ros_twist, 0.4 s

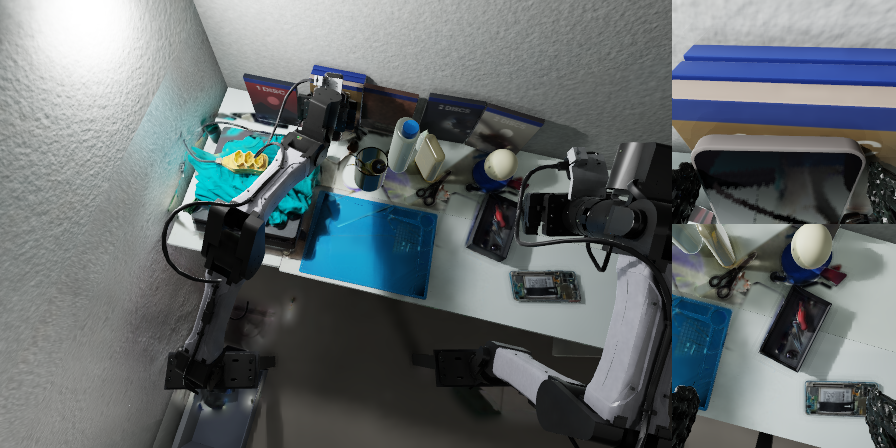R 271 -355 299, 45 -1 -89, 0 -100 1, 94. L 636 33 133, 89 -13 -44, -16 -99 -4, 94. Camera 40 16 903, 33 1 -95, -1 -100 -1

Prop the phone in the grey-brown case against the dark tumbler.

right_twist: {linear: {x: 0.000, y: 0.000, z: 0.000}, angular: {x: 0.00, y: 0.00, z: 0.00}}
right_gripper: {position: 0.094}
left_twist: {linear: {x: 0.001, y: 0.000, z: 0.000}, angular: {x: 0.00, y: 0.01, z: -0.01}}
left_gripper: {position: 0.066}
